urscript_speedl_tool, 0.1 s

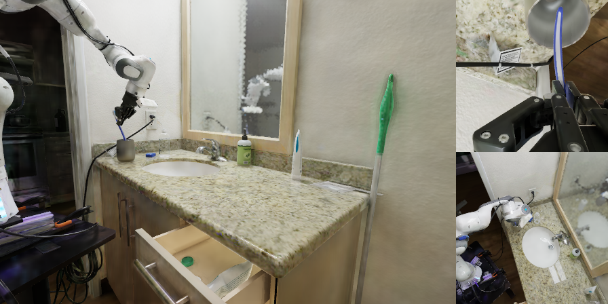R -536 47 1130, -50 86 12, -25 0 -97, 10. Camera 240, 0 16 99, 100 -2 0

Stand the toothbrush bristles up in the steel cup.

speedl(in_tool([0.080, 0.000, 0.104, 0.00, 0.00, 0.00]), a=5)
rq_move(255)
